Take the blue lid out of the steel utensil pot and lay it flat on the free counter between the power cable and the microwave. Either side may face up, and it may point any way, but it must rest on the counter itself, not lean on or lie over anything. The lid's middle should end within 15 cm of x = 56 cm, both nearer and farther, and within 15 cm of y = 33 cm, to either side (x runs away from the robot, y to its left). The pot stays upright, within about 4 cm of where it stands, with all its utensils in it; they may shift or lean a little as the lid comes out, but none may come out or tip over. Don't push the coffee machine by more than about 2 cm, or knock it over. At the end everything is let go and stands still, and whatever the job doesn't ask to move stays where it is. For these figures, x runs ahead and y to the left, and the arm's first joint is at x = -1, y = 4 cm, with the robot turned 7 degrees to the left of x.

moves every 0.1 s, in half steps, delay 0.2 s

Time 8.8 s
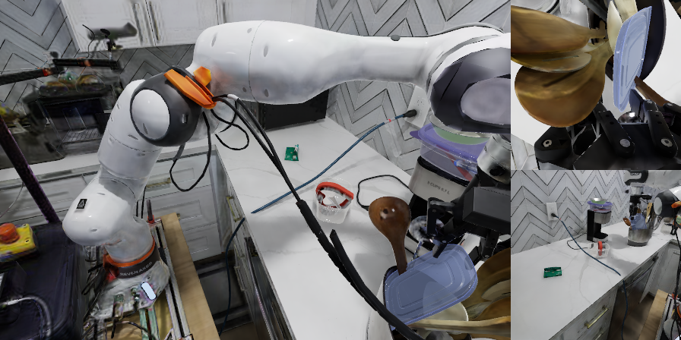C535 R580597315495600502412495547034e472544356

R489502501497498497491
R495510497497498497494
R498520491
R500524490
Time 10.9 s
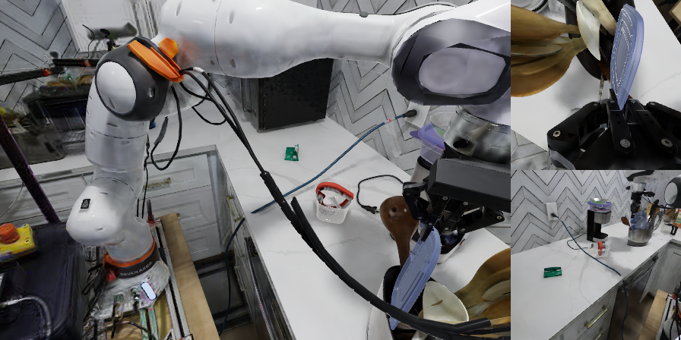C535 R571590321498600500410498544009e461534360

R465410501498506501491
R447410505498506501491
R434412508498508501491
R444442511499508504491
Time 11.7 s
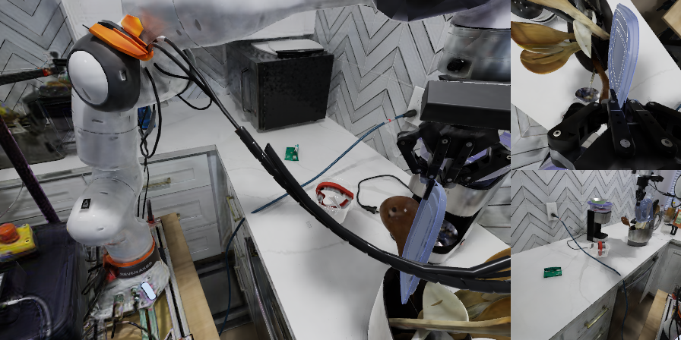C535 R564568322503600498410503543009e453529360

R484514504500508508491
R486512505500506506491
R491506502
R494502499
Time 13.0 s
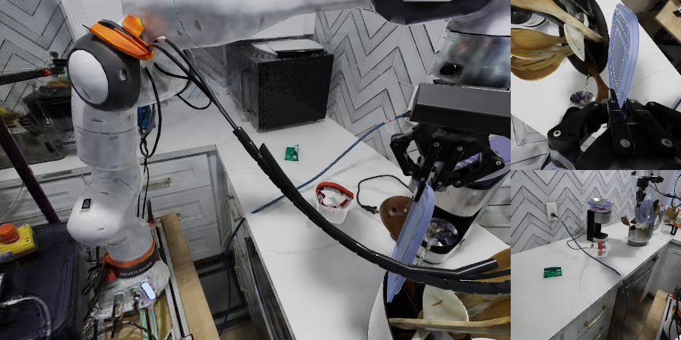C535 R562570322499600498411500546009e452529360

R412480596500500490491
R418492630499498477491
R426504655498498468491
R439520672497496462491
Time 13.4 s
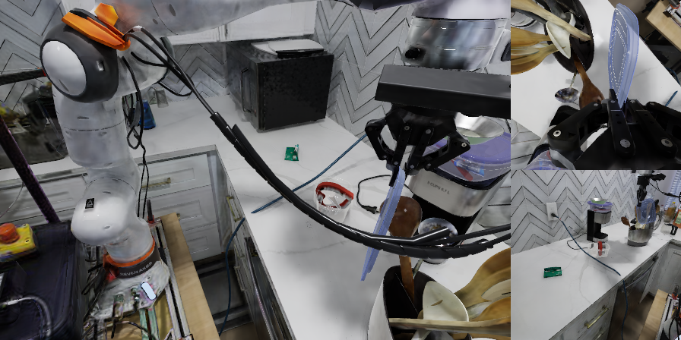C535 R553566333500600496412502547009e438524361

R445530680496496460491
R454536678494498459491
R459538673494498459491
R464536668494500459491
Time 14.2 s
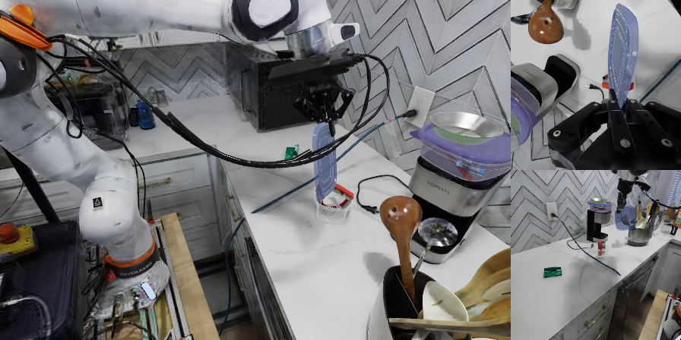C535 R542572383533594490417534544009e404520359

R476524661494500459491
R481524660494500459491
R483524661495500462491
R485528659495500462491
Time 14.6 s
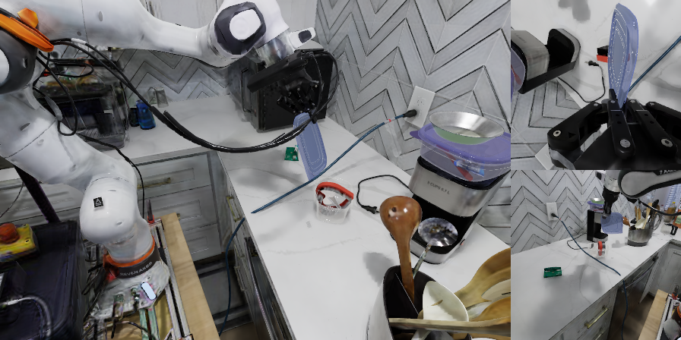C535 R537577412552584486426553542009e398521362

R491534661495500462491
R495548660495498464491
R499560661495498464491
R502574659496498466491
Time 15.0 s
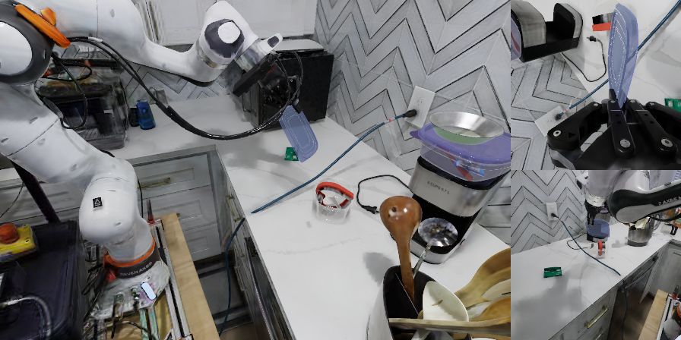C535 R531581437568571482439569539008e398521368

R504580660498498467491
R507584646499500471491
R508584634500502475491
R510578616502502484491
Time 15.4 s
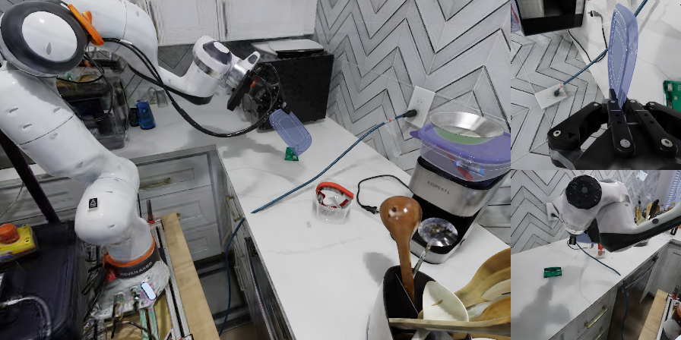C535 R526592458582554480454582534008e407521377

R512574602504502491491
R517552572507502498491
R519534548506502501491
R516516529505502503491
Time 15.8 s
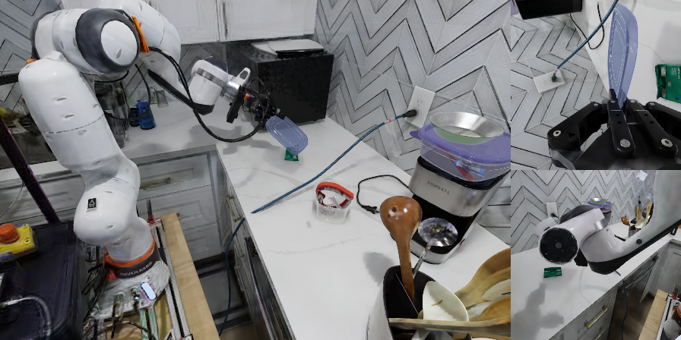C535 R525603471587546480462587533008e422522383

R512504519
R506500516
R505500514
R505502512
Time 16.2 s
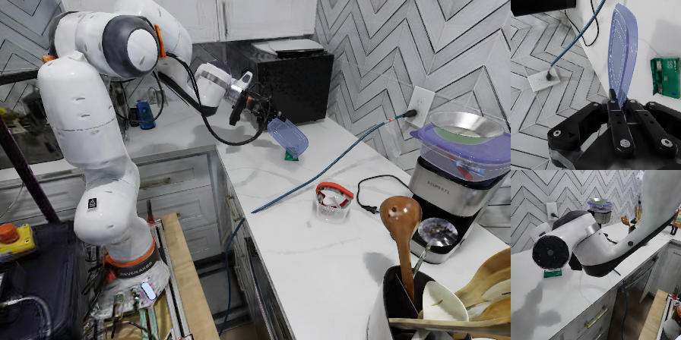C535 R526605473586547480462586534008e428523385

R506504508
R505504503
R504504501
hold
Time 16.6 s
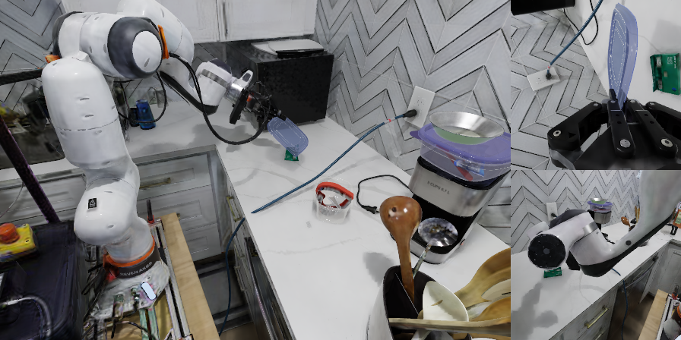C535 R527604475586547480461585535008e429524386

hold
hold
hold
hold
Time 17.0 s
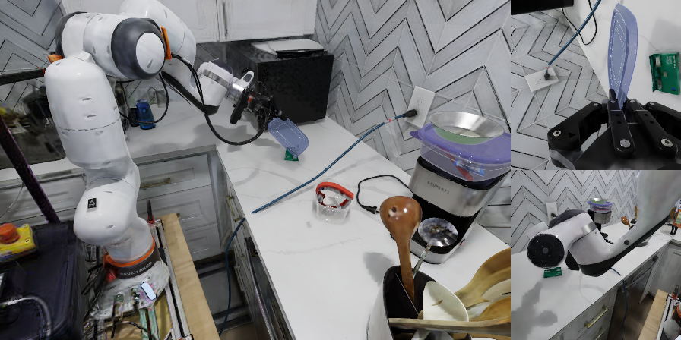C535 R527605475586548480461585535008e430524386

hold
R499498498
R499498498
R499498498
R499498498
hold
R499498498
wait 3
R483508487
R466520479
R446536468
R434546461
R428552457
R428552459504502501491
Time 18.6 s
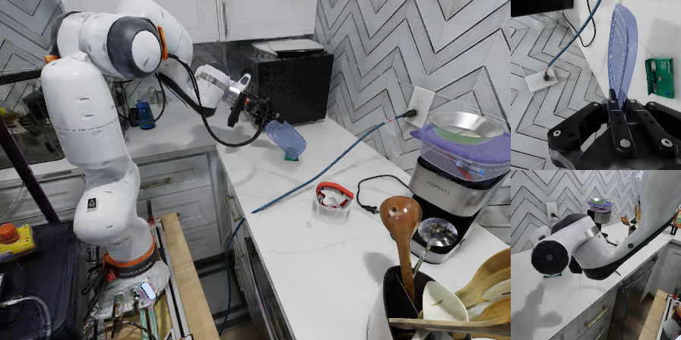C535 R523609472586547480461586534008e427523385

R437550464
R444550469
R462536480
R476524488505502505491
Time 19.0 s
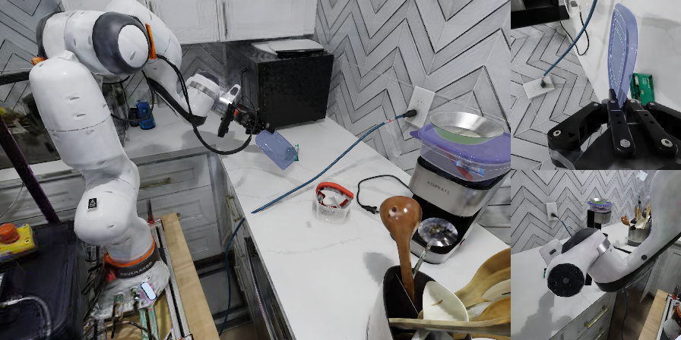C535 R514616467587545479463586534008e423522385

R484512496505500505491
R490508500505500505491
R489506501505500505491
R490508500505500505491
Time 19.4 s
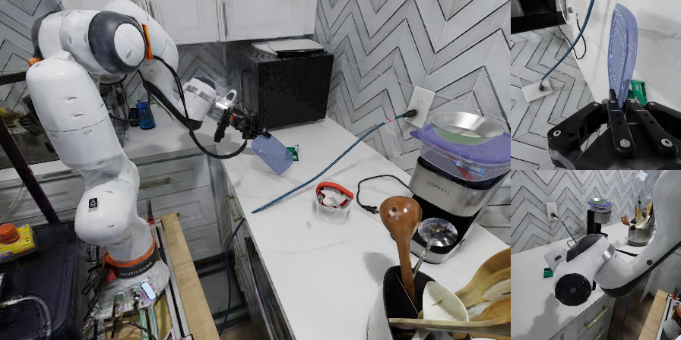C535 R512618465586545479463587534008e421522384

R492506500
R496502499
R499500498
hold
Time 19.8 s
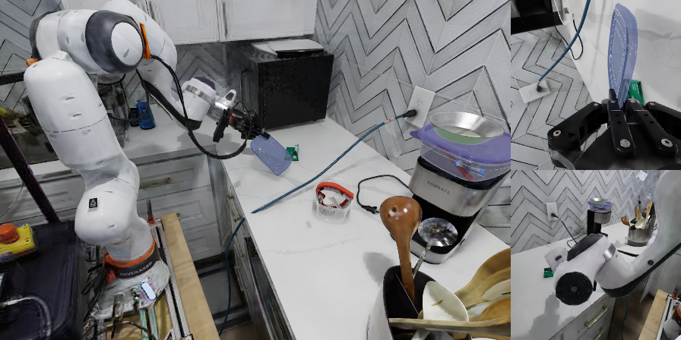C535 R511618466586547479461585535008e420522384

hold
hold
hold
hold
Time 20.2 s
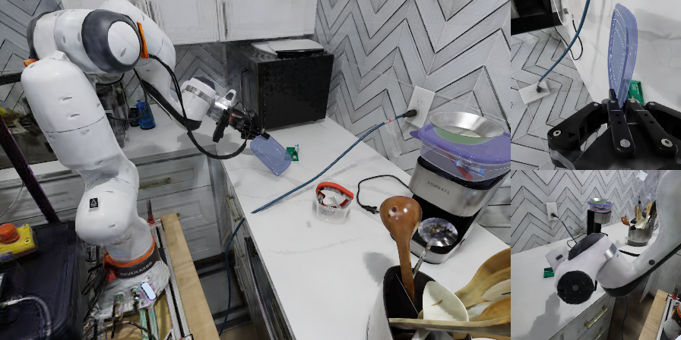C535 R511618465585548480461585536008e420522384

R500518502
R499534504
R499546506
R502550509
R506546510
R508540510
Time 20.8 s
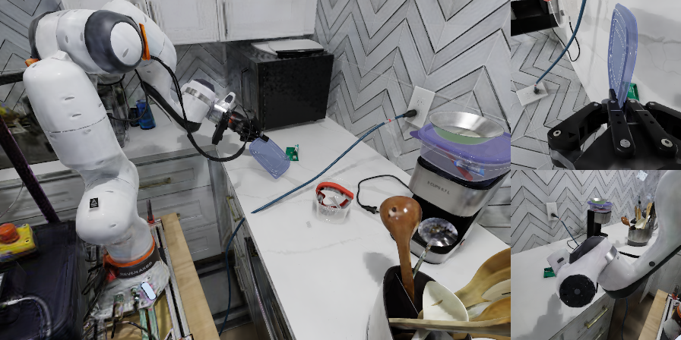C535 R510622465585549480460584536008e421522384

R508532510
R508524510
R508524510499502496514
R507530512501502496507
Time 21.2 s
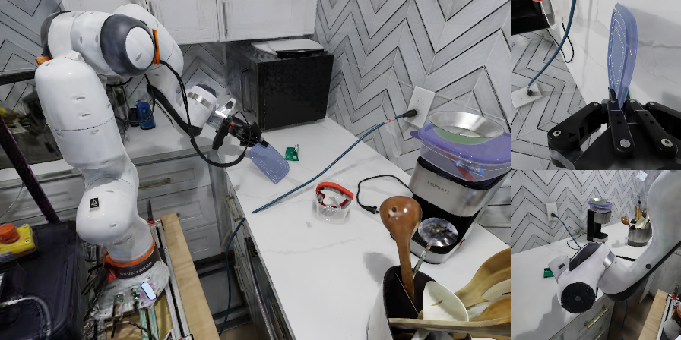C535 R510627465585549480460584536008e425523386

R505546514500502498511
R502556515
R501560519499502498507
R501562521
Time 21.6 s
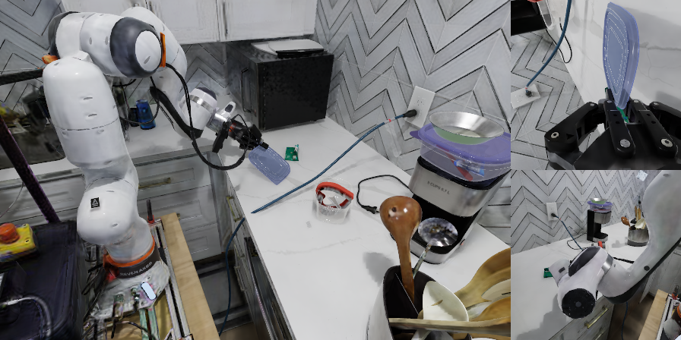C535 R509630465585548480460584536018e429524387

R500554525500502498507
R501546527
R503530530500502498505
R502520532
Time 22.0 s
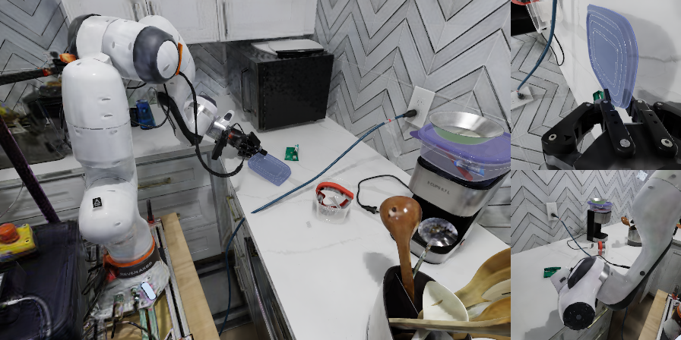C535 R507638465585549480460585536025e435526390

R494510533
R487506534
R476502537
R468502539
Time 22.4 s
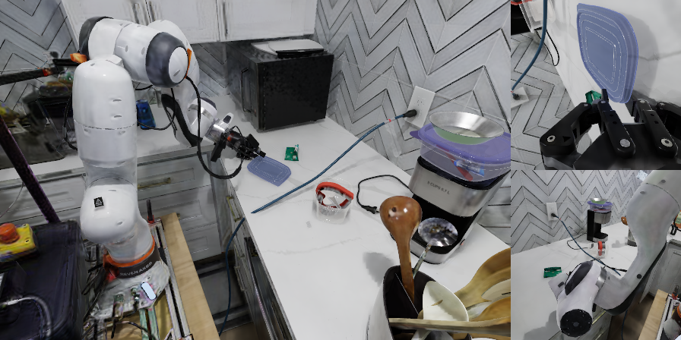C535 R505641468585549480460584536029e439528393

R459486541
R453472542
R453442540500504498540
R456418536499504498540
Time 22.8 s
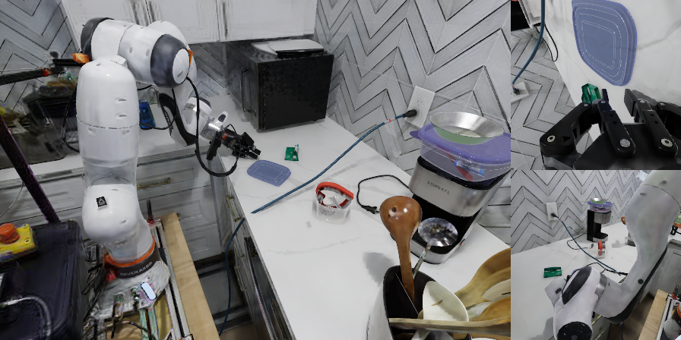C535 R499640472586548481460585536029e438529394

R462396530496502499540
R463380526494502499540
R475406517495500497538
R488438507495500497529
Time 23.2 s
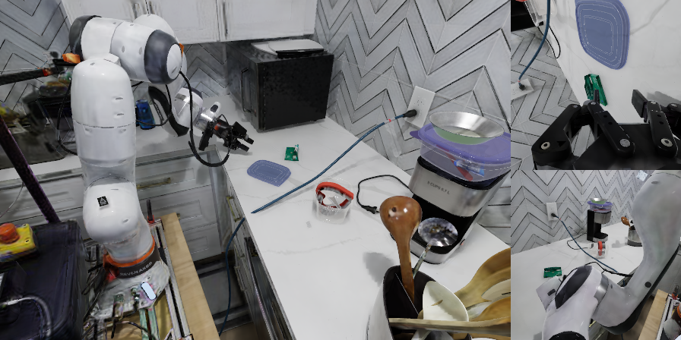C535 R493632477585549481460584538054e433527393

R498470500494500499520
R502488499494502500511
R502496499494502500500
R502496499494502500500
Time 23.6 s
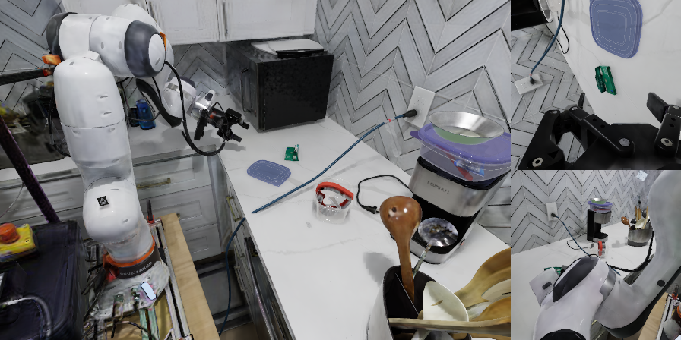C535 R490622479586548481462584538087e427525391

R502496499494502500500
hold
R501498504
R500502506
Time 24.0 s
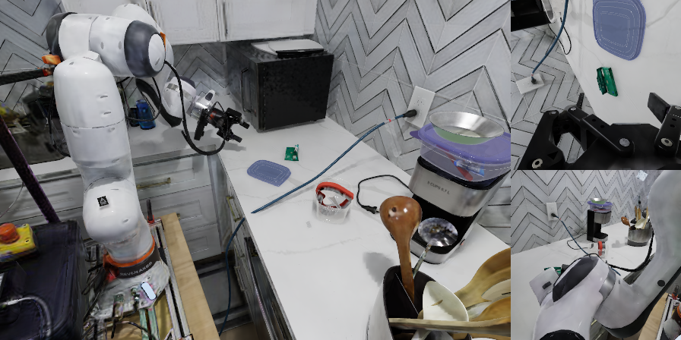C535 R491622478586547480462585536088e427525391

R501504504
R501506502
R501504502
hold
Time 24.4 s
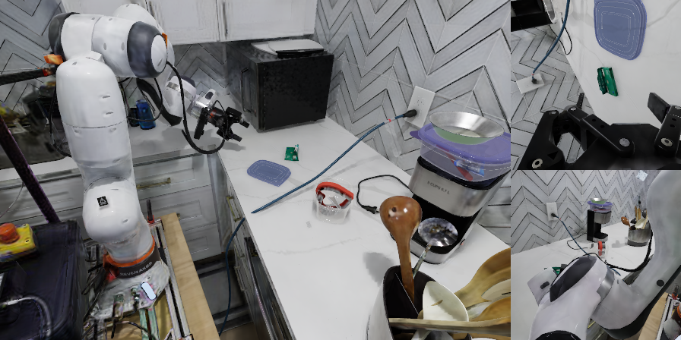C535 R491622479586547479462585536088e428525391

hold
hold
hold
hold
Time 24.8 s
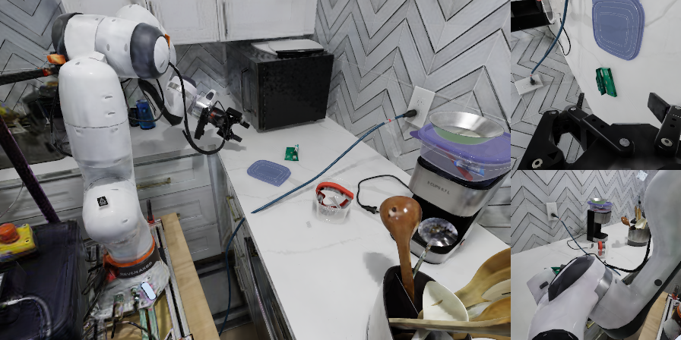C535 R491622479585548479461585536088e429525391

hold
hold
hold
hold
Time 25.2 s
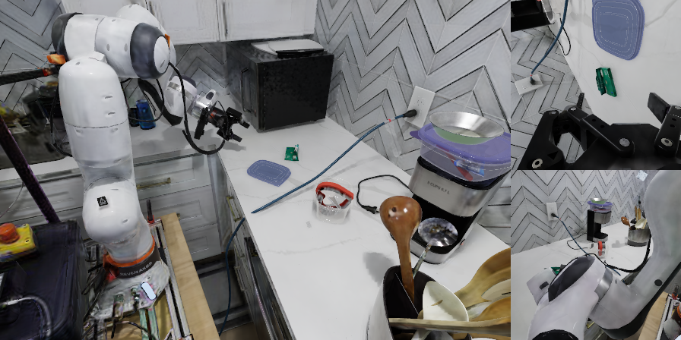C535 R491622479585548479461585536088e429525391

hold
hold
hold
hold
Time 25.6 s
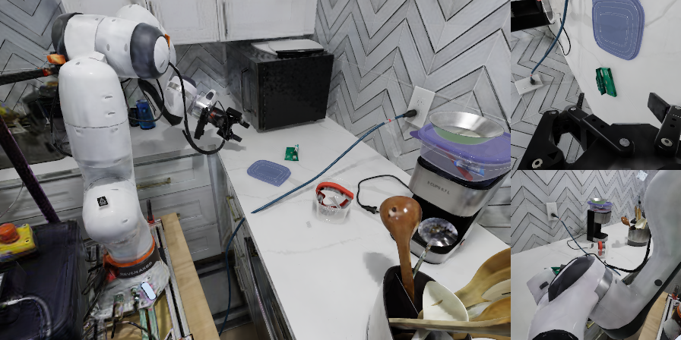C535 R491622479585548479461585536088e429525391

hold
hold
hold
hold
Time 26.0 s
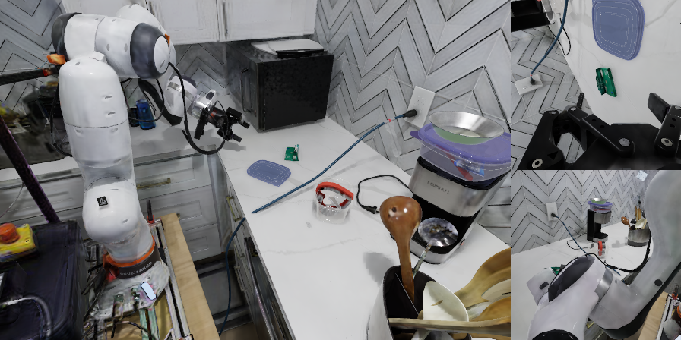C535 R491622479585548479461585536088e429525391

done
